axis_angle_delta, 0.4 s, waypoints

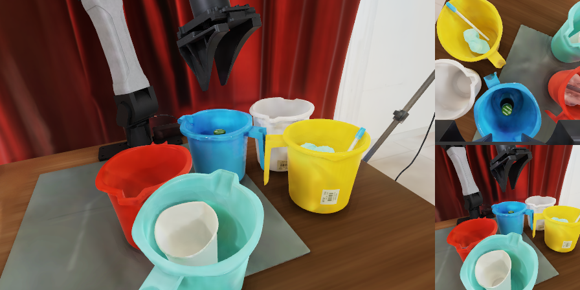R 203 138 192, 30 13 -95, 40 -92 0, 39. Camera 654 5 310, -86 25 -45, 31 95 -7

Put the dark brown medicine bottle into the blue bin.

done
